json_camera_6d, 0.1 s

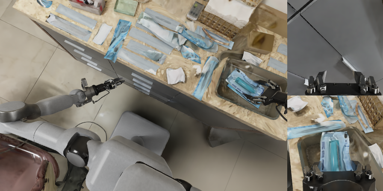R 474 -36 766, -33 -34 88, 66 -75 -4, 71. L -136 -101 1091, 89 -38 25, 38 32 -87, 64. Camera 1676, 1 -14 -99
{"right": {"position": [0.474, -0.036, 0.766], "rotation": [-0.674, -0.570, -0.471, 0.660, -0.750, -0.037], "gripper": 0.071}, "left": {"position": [-0.136, -0.101, 1.091], "rotation": [-0.247, -0.869, -0.429, 0.376, 0.322, -0.869], "gripper": 0.064}}

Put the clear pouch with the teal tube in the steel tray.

{"right": {"position": [0.498, -0.041, 0.790], "rotation": [-0.655, -0.587, -0.476, 0.681, -0.731, -0.037], "gripper": 0.063}, "left": {"position": [-0.143, -0.103, 1.066], "rotation": [-0.227, -0.839, -0.495, 0.386, 0.389, -0.836], "gripper": 0.070}}
